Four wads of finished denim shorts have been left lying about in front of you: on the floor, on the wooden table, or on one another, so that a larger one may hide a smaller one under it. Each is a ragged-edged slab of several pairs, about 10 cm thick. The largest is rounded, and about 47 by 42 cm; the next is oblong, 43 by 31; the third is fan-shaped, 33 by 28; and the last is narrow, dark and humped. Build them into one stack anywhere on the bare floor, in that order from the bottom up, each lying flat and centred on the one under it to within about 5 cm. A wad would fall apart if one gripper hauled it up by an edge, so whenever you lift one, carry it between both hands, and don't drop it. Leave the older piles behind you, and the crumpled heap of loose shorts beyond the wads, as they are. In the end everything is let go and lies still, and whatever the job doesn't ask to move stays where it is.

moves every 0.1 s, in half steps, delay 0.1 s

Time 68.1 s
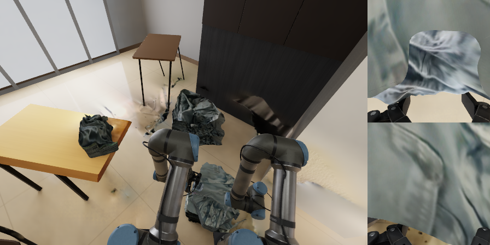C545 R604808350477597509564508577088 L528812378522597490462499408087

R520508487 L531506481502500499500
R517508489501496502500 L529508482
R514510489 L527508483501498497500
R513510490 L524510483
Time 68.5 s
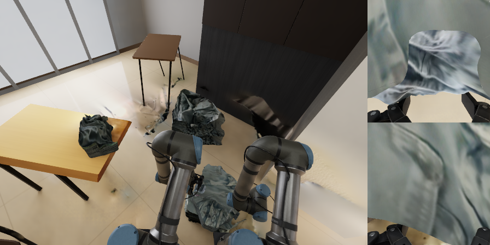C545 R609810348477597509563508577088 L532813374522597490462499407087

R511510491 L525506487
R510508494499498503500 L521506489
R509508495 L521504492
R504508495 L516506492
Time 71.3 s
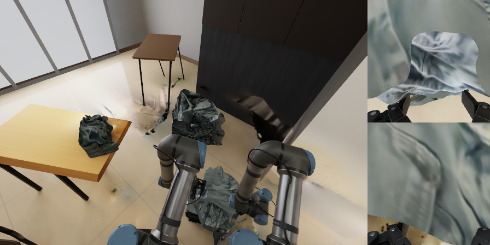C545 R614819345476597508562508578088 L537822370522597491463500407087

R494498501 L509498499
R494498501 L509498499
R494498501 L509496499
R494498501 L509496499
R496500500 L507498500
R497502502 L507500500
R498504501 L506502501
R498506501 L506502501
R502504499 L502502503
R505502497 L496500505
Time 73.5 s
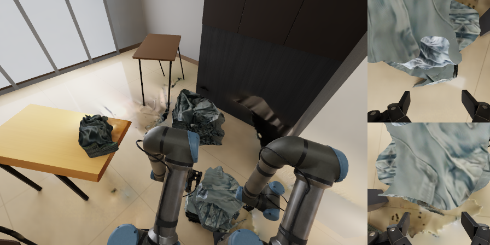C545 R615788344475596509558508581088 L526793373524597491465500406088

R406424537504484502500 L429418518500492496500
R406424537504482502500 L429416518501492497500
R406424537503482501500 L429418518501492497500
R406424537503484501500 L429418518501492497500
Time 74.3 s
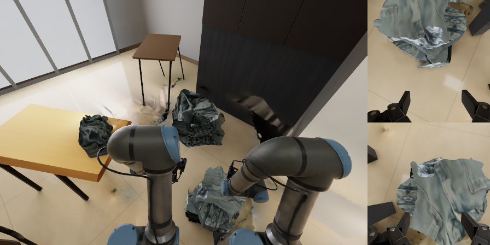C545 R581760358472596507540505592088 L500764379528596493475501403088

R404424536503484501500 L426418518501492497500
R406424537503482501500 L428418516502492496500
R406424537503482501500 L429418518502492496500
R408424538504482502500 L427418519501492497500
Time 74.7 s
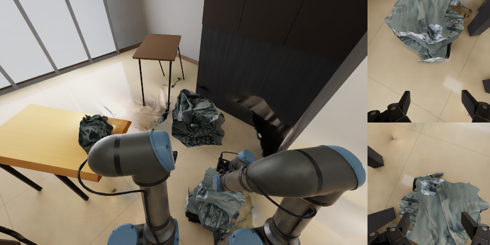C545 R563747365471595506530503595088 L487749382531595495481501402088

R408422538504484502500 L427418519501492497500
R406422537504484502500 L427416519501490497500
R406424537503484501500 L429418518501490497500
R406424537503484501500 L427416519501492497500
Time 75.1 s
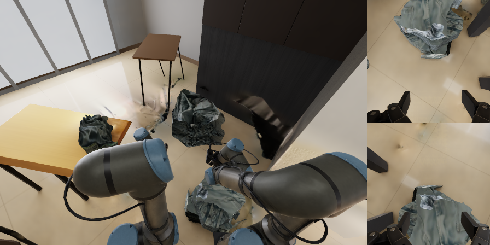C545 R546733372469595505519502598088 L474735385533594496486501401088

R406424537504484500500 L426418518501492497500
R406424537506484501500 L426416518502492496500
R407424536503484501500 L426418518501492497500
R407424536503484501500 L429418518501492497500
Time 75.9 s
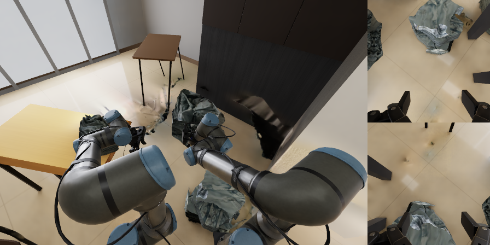C545 R512705386467594502498497600088 L447706390537593500497501400088

R406426537503484501500 L425416516501490497500
R407428536503484501500 L428418516501492497500
R407428536503484501500 L428418516501492497500
R406426535503482501500 L428420516501492497500
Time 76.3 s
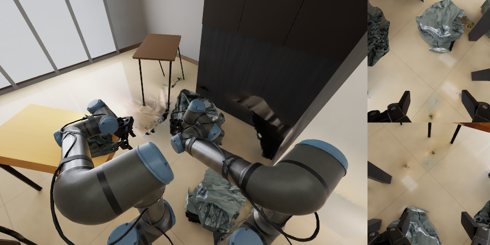C545 R494691393466594501488495599088 L434691393538592502502501400088

R407426536503482501500 L427420515501490497500
R407426536503482501500 L428420516501492497500
R407428536503484501500 L428420516501492497500
R406428535503484501500 L428420516501492497500
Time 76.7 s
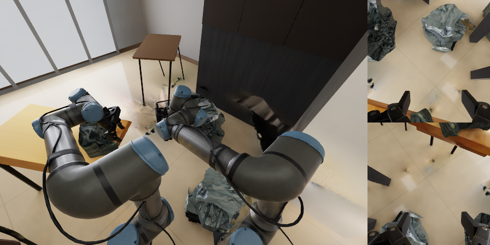C545 R477677400466594499477493597088 L420676396540592504508501400088

R406428535503484501500 L427420515501490497500
R407426536503484501500 L427420515501492497500
R413432535503484501500 L431424514501492497500
R418436532503484501500 L438430515499494498500
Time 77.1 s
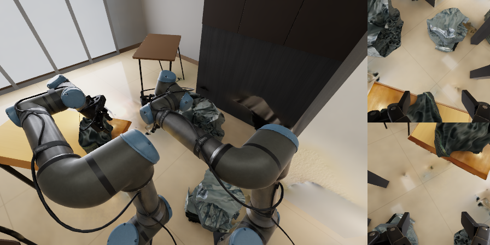C545 R460664407466594497467491594088 L407662399541591507513501401088

R451464519501490502500 L463456509
R480486505 L484482505
hold
hold
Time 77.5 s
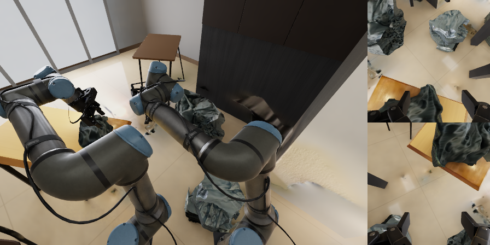C545 R451658410465594496462490592088 L401655401542591507516501401088

R503496501
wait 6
L484500505
L444506523501498497500
L386520544501494497500
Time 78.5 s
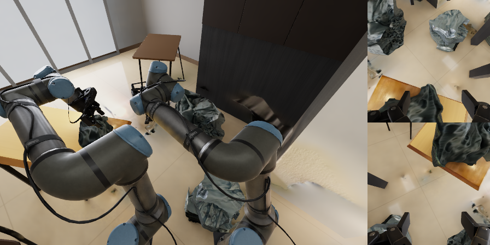C545 R452657410465594496462490592088 L400655401542591507516501401088

L335538560501492497500
L300560560499492498500
L283578552498492497500
L289594539500492496500
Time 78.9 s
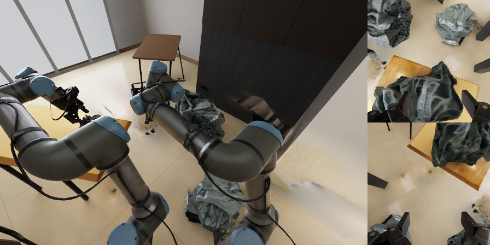C545 R452657410465594496462490592088 L374661410542590509519501402088

L313596524500492496500
L354586511501494497500
L405558502
L458528497
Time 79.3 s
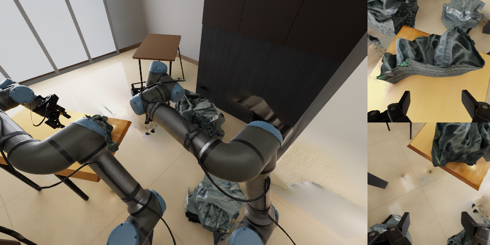C545 R452657410465594496462490592088 L339677416544589511524500403088

L488508500
hold
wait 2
R490502504
R469504515500498500500
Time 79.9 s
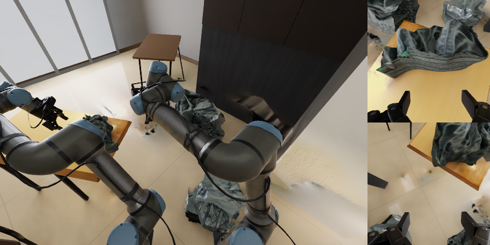C545 R452657410465594496462490592088 L334681416544589511525500403088

R440510528502494499500
R408520538502490499500
R387528542502490499500
R372538544502488499500
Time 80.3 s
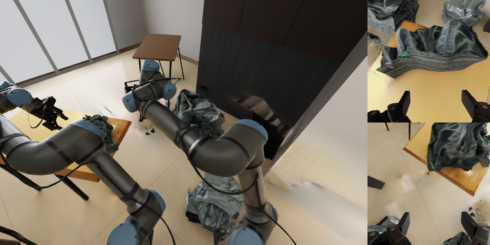C545 R440658415465594496459489590088 L334681416544589511525500403088

R366550538502488499500
R369560532502486499500
R377566522500488500500
R391566514501488502500
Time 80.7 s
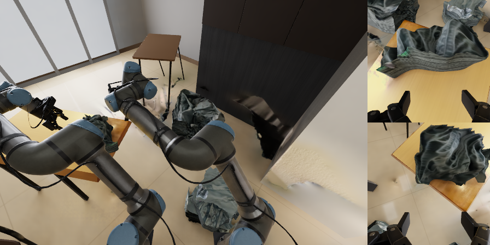C545 R417666422465594494452487587088 L334681416544589511525500403088

R409562505501490502500
R432552500502492499500
R457538499501494497500
R480522498
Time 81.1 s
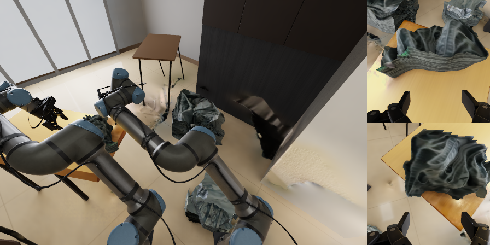C545 R401675424465593493447486584088 L334681416544589511525500403088

R494512499
R499508498
R499508498
R499506498
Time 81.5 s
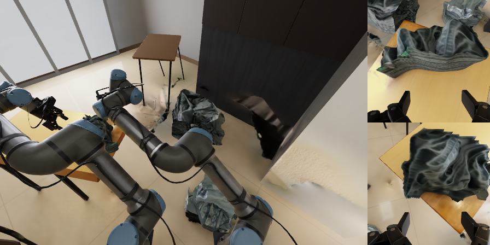C545 R400677423466594493446486583088 L334681416544589511525500403088

hold
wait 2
R497506499 L504506500
R496514500 L510512501
R494520501 L514516500500498500500
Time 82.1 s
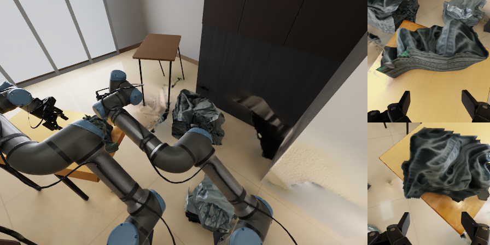C545 R400678423466594493446486583088 L334682416544589511525500403088

R497516502 L513508502
R497518502 L510508501
R498522501 L511512503
R496522500 L511514503
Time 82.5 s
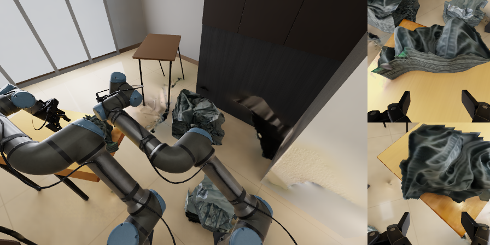C545 R399681424466594493446486583088 L336685416544589512526500403088

R497520499 L511512503
R496514500 L508512502
R498520501 L511514503
R496518500 L511514503
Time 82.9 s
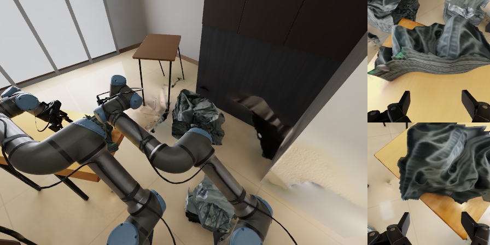C545 R398685424466594493446487583088 L338688416544589511525500403088

R497518499 L511512503
R496514500 L510512501
R497518502 L511514503
R496520500 L511514503
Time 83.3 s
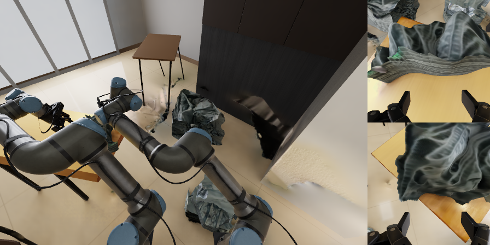C545 R398688424466594493446487583088 L339691417544589511525500403088

R497522499 L509512504
R497522499 L508512502
R497520502 L510514501
R496522500 L511514503
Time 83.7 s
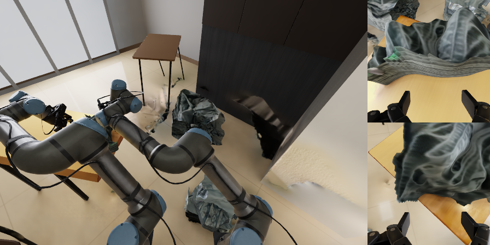C545 R397691424466594493446486583088 L341694417544589511525500403088

R496524500 L511512503
R497524499 L509512504
R497522502 L510514501
R497524499 L511514503
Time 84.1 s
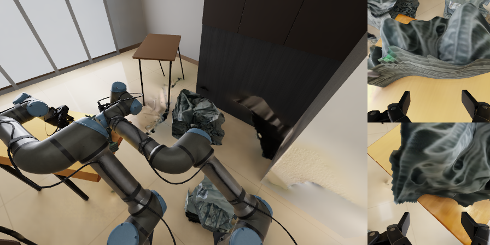C545 R396695424466594493446486583088 L342698418544589511525500403088

R496520500 L511512503
R497522499 L509512504
R497520502 L508514502
R496524500 L511516503
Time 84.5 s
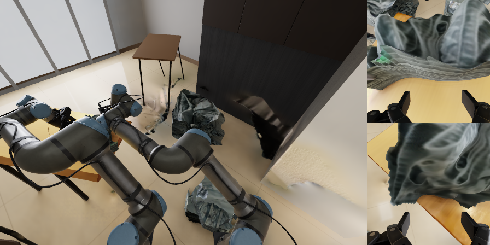C545 R395698424466594493446486583088 L344701418544589512525500403088

R496522500 L510514501
R496522500 L511512503
R498524501 L508512502
R496526500 L511514503
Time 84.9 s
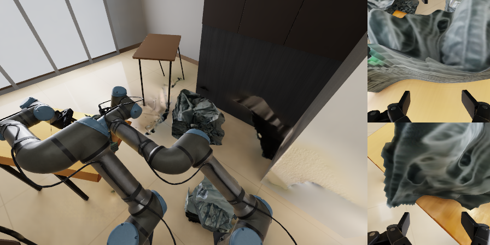C545 R395702424466594493446486583088 L346704419544589511525500403088

R497522499 L508512502
R496522500 L511514503
R498522501 L509514504
R496526500 L511516503
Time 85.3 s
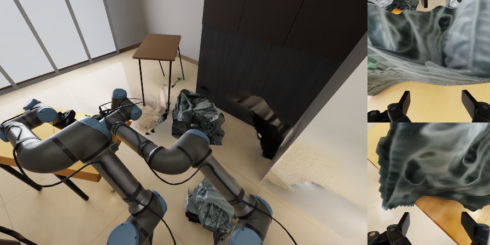C545 R394706425466594493446486583088 L347707419544589512525500403088

R497522499 L508512502
R496522500 L510514501
R498522501 L511514503
R497526502 L511516503
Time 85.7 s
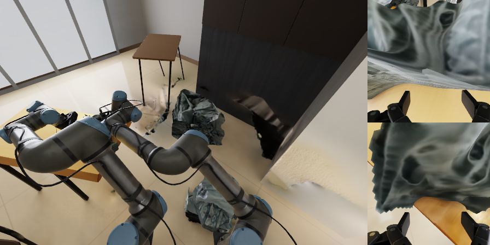C545 R393709425466594493446486583088 L349711419544589512525500403088

R496522500 L509514504
R496522500 L508512502
R497518499 L508512502
R498520501 L510514501
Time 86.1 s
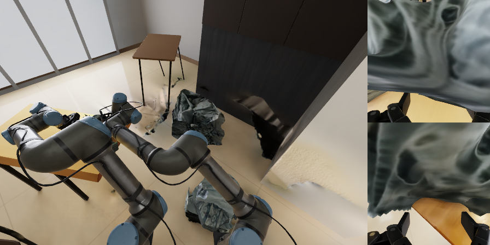C545 R392713425466594493446486583088 L350713420544589512525500403088

R498518501 L508512502
R497516499 L508512502
R497510499 L506508501
R497510499 L506508501
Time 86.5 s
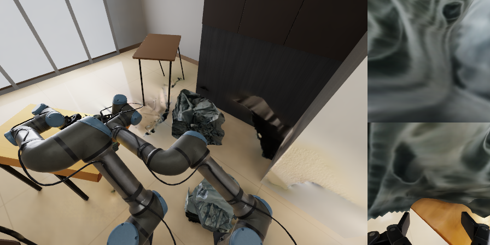C545 R392715425466594493446486583088 L352715420544589512525500403088

R497510499 L506508501
R497510499 L508508502
R497510499 L507508500
R499510498 L507506500
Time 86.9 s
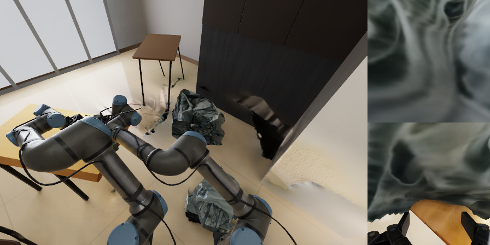C545 R392716425466594493446486583088 L352717420544589512525500403088

R496506498 L506502501
R496504498 L506500501
R496502498 L504498502
R498502497 L506498501
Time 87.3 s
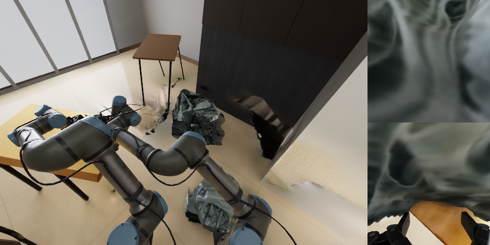C545 R391717425466594493446486583088 L353718421544589512525500403088

R496502498 L506498501
L506498501
R496502498 L504496502
R496502498 L506496501
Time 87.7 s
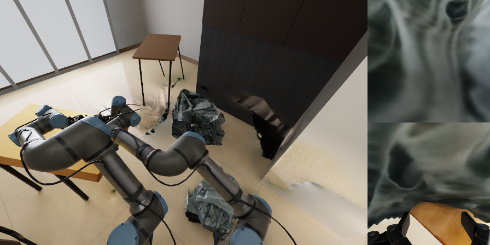C545 R390717424466594493446486583088 L354718421544589511526500403088

R496502498 L506496501
R495502496 L506496501
R495502496 L506496501
R495502496 L506496501
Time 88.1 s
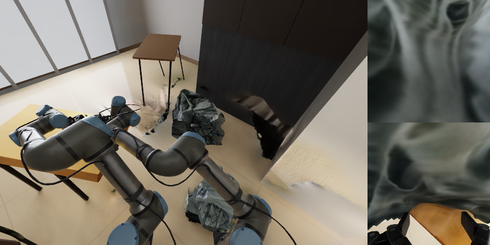C545 R390717424466594493446486583088 L355718421544589512526500403088

R494502494 L508496502
R493502493 L508496502
R493502493 L509496504
R494502494 L508496502
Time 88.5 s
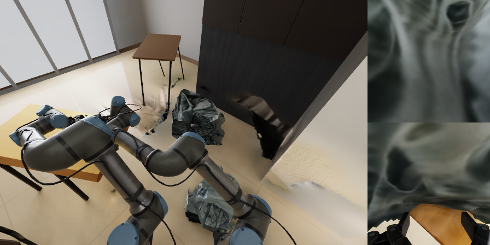C545 R390717424466594493446486583088 L355718421544589512526500403088

R494502494 L507496503
R494502494 L507496503
R494502494 L507496503
R494502494 L507496503
R494502494 L507496503
R494502494 L507496503
R494502494 L507496503
R494500494 L507496503
R493498493 L507496503
R493496493 L507494503
R493496493 L507494503
R493494493 L507492503
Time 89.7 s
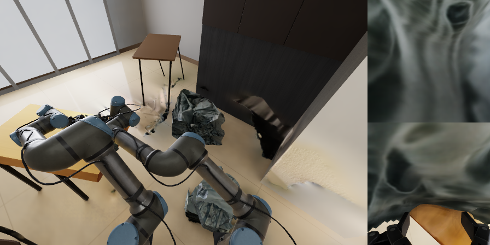C545 R390717424466594493446487583088 L355718421544589512526500403088

R491492494 L505490504
R491490494 L505488504
R491488494 L505486504
R493492493 L507488503
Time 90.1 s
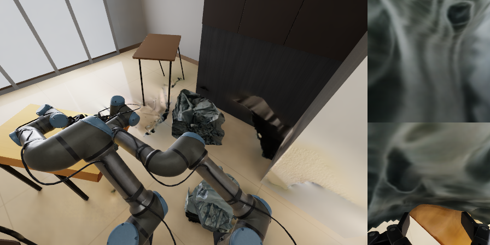C545 R389716424466594493446487583088 L355717421544589511526500403088

R493492493 L507490503
R491494494 L505492504
R491494494 L505492504
R491494494 L505492504
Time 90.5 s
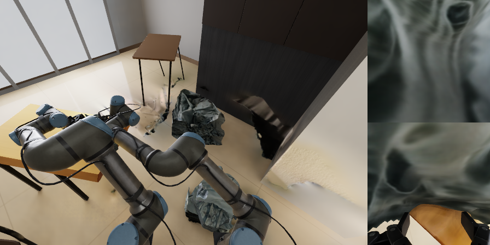C545 R389716424466594493446487583088 L355717421544589511526500403088

R493496493 L507494503
R493496493 L507494503
R493496493 L507494503
R491492494 L507494503
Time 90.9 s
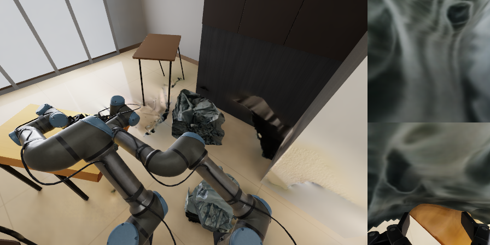C545 R390716424467594493446487583088 L355717421544589511526500403088

R491492494 L507494503
R490492492 L509494504
R486490490 L510494505
R488488491 L510492505
R488486491 L510488505
R489478490 L510476505
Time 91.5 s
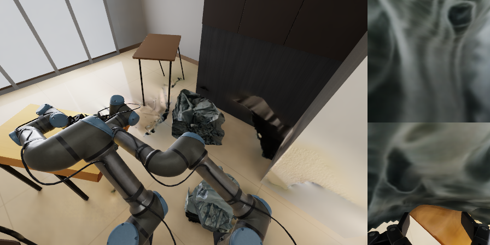C545 R389715424467594493447487583088 L355717421544589511526500403088

R489468490 L509464504
R489456490 L508450505
R489448490 L509446506
R489462490 L509460506
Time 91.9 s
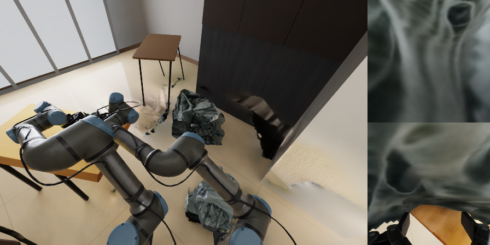C545 R389712424467594493447487584088 L355712421544589511526500403088

R489478490 L510478505
R489490490 L509492504
R489490490 L509492504
R489492490 L509494504
R489492490 L509494504
R489492490 L509494504
R489492490 L509494504
R500490486 L522494501
R511490484 L532494499
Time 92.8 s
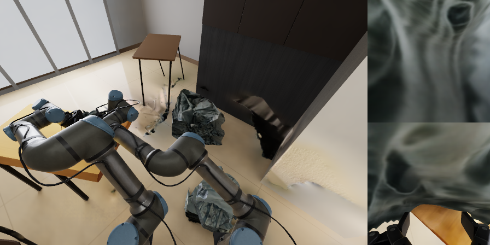C545 R389708424467594493447487584088 L355708421544589511526500403088

R520488483 L543494497
R519488486 L541494498
R520488483 L543494497
R520488483 L541492498
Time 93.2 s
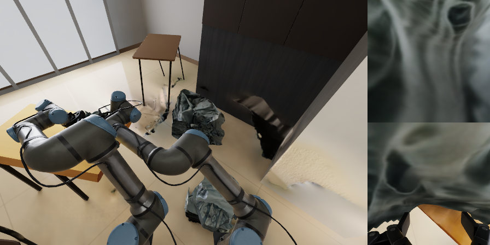C545 R394708422467594493446487584088 L360709420543589511526500403088

R521488485 L544492499
R519490486 L542492500
R519490486 L541494498
R520490483 L541494498
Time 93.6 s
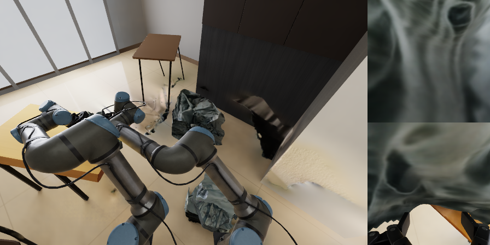C545 R400708421467594493446487584088 L366708418543589511526500403088

R522490482 L543494497
R521490485 L541494498
R519490486 L541494498
R519490486 L541494498
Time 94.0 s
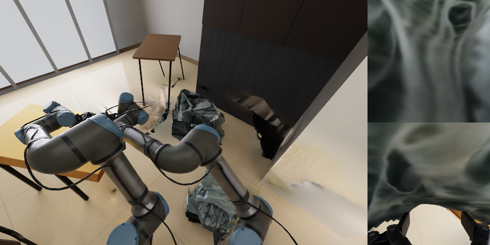C545 R406708419467594493446487583088 L371709417543589511526500403088

R521490485 L543492497
R521490485 L543492497
R521490485 L543494497
R521490485 L543494497
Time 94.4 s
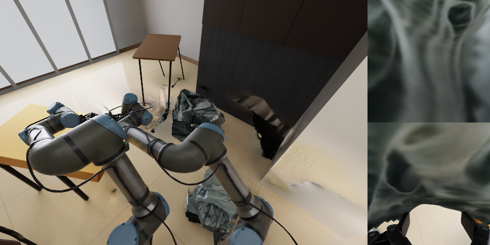C545 R411708418467594493446487583088 L377708415543589511526500403088

R521490485 L543494497502502499500
R519490486 L541494498
R521490485 L541494498
R521490485 L541494498
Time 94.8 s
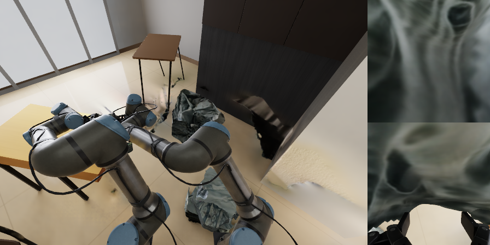C545 R417708416467594493446487583088 L383709414543589511525500403088

R521490485 L543494497
R518490484 L540494496
R519492486 L542494495
R521492485 L542494495
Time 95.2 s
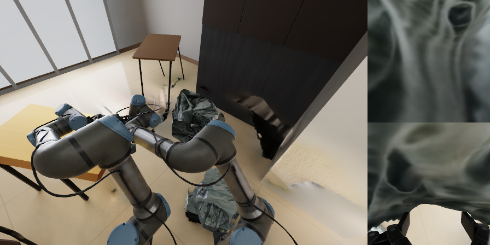C545 R422708415467594493446487583088 L388708412543589511525500403088

R521492485 L543494497
R521490485 L541494498
R519490486 L541494498
R521490485 L542496495
